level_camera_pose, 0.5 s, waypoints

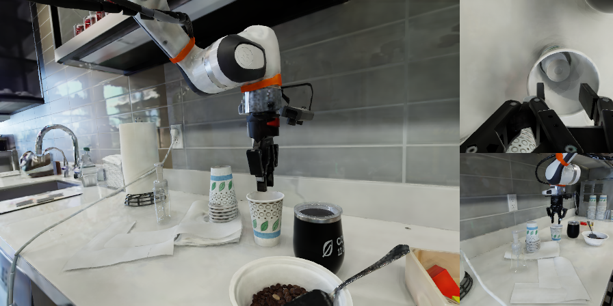R 78 129 529, 0 100 3, -50 2 -86, 39. Camera 268, -1 9 100, 100 6 0
R519532382500600503450502414039

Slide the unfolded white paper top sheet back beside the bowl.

R519522381500600500448500415040
